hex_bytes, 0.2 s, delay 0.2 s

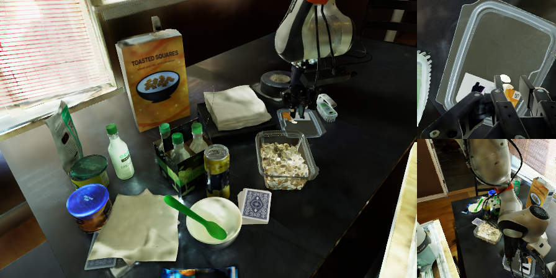R 264 488 762, -1 100 -1, -95 -1 -30, 26. Camera 533, -3 60 80, 100 5 0

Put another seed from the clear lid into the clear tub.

8007FA800800800800B48
